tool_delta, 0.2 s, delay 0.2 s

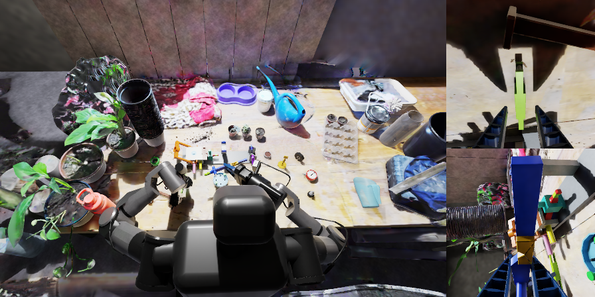R 20 1001 490, -71 26 65, 20 97 -17, 20. L -200 1121 459, 3 96 27, -99 -1 12, 31. Camera 1154, 1 86 51, 100 -1 0

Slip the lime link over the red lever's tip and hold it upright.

R500500500500500500480 L502500518500501500496
